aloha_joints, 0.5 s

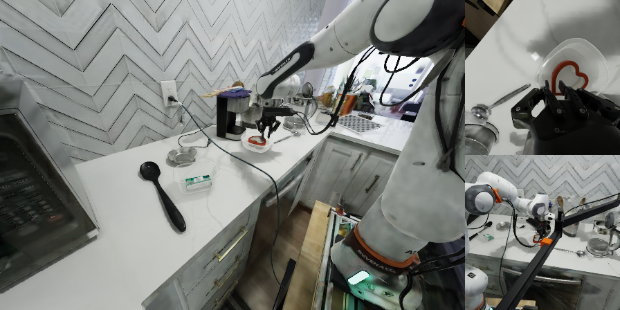R joints -19 11 -13 -115 3 125 13, 495 -313 60, -3 0 -100, 74 67 -2, 32. Camera 212 434 409, 47 -71 -53, -81 -58 6
[-0.339, 0.196, -0.232, -2.003, 0.057, 2.190, 0.226, 0.36]

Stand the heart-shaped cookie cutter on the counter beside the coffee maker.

[-0.346, 0.230, -0.223, -2.048, 0.093, 2.293, 0.195, 0.37]
